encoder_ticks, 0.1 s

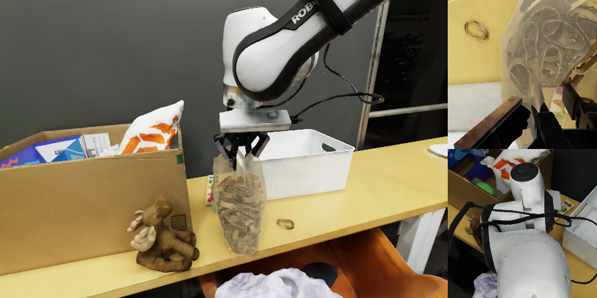R joints 12 45 -2 -79 -10 133 49, 764 121 192, 17 -9 -98, 52 85 1, 28. Camera 368 470 427, 75 -56 -34, -61 -79 -4
2181,2562,2031,1147,1937,3564,2603,28

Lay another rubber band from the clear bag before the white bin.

2194,2588,2020,1165,1929,3575,2628,28
